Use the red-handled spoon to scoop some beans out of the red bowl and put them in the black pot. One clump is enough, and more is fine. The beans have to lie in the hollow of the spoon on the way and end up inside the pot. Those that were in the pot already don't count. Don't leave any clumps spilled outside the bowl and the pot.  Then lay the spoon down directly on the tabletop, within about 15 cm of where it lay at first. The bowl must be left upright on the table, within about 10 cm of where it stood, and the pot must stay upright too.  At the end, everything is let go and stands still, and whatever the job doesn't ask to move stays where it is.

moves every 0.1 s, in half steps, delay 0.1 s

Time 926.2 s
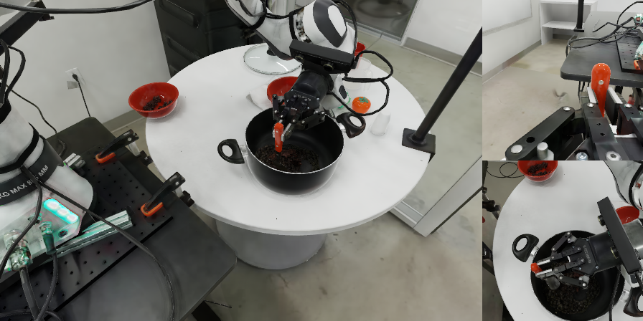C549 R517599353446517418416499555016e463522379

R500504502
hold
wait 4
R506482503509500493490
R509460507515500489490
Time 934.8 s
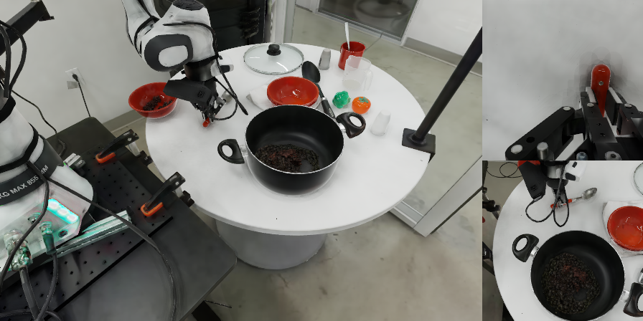C549 R471643418501600503409500542016e437480380

R502492500500500498540
R502490500500502498540
R502470498500502498532
R500450496500502500523
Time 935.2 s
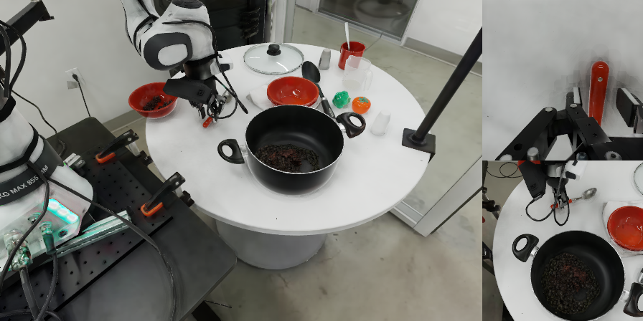C549 R471641419502600503409500542050e436478379

R498424496500502500515
R495404493498502502506
R491392493
R489388491
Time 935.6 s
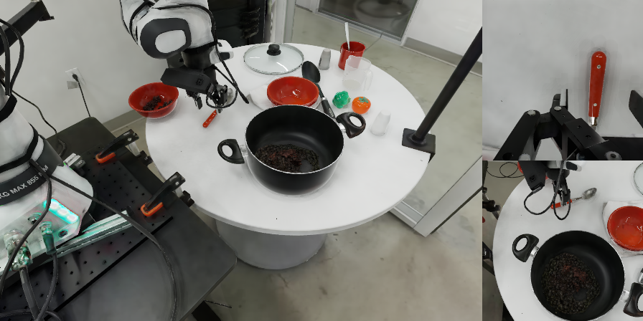C549 R472630419502600503410501543065e430472375

R489420489
R491454487
R495484488
R501500488
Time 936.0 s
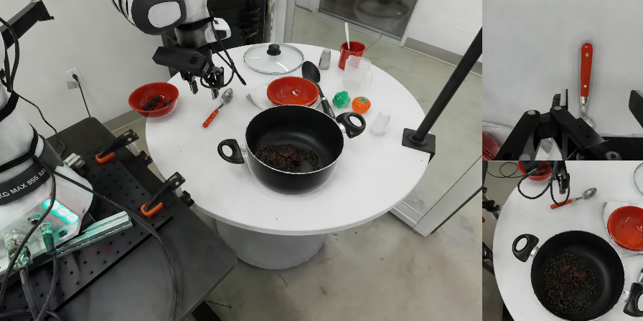C549 R470620419501600504410500543065e425464369

R505504494
R504504500
R503502506
R503502506
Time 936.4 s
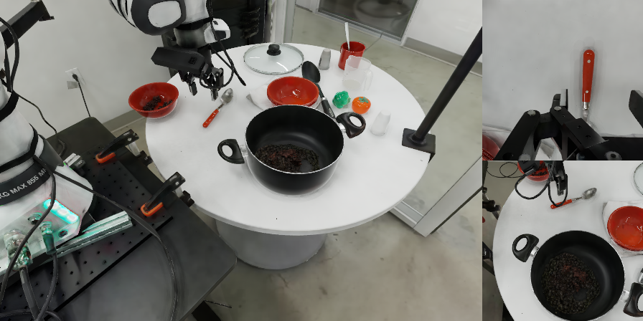C549 R470620417502600502410500543065e425463368

R503502506
R503502506
R503502506
R503502506
R503502506
R504504504
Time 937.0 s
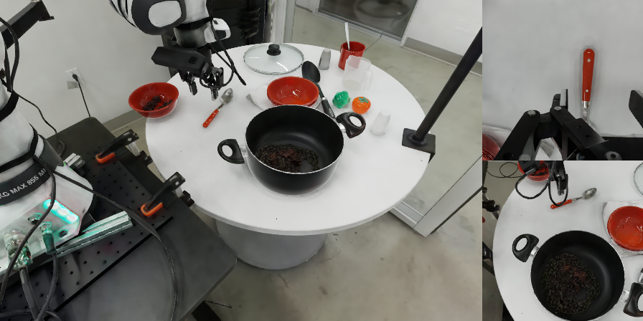C549 R470620418502600503410500543065e425463368

R502504502
R502504500
R502504500
hold
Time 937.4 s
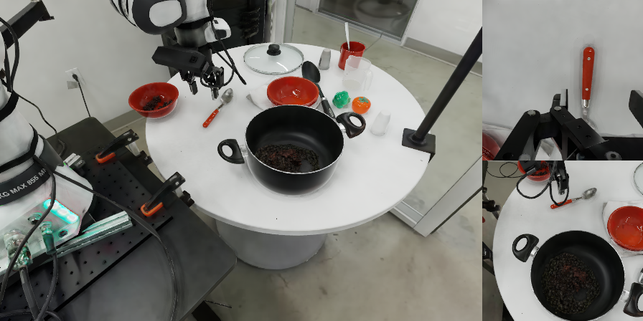C549 R470620418502600503410500543065e425464368

hold
hold
hold
hold
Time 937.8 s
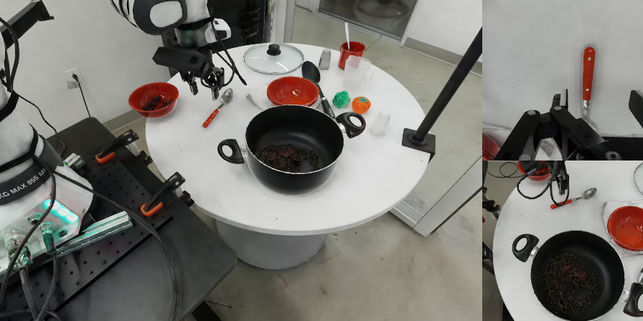C549 R471621418502600502410500543065e425464369

hold
hold
hold
hold
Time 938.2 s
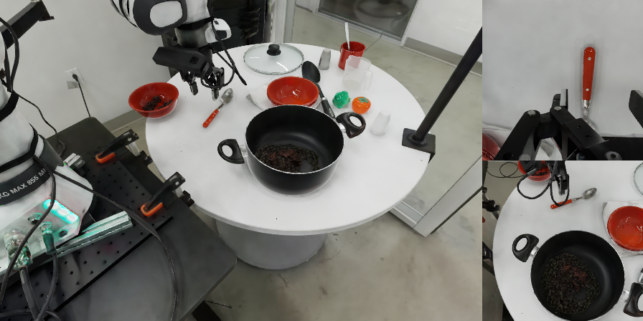C549 R471621418502600502410500543065e425464369

hold
hold
hold
hold
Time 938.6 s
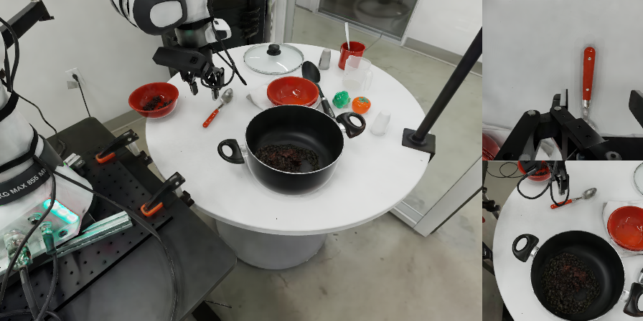C549 R471621418502600502410500543065e425464369

hold
hold
hold
hold
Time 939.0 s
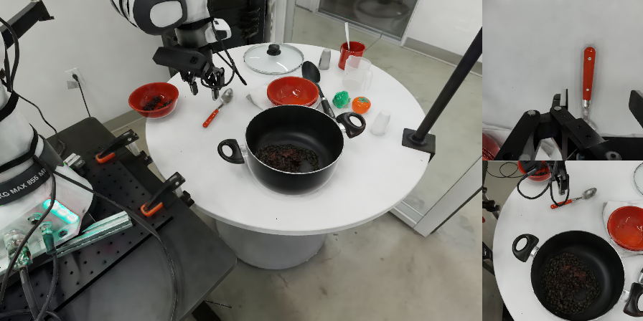C549 R471621418502600502410500543065e425464369

done
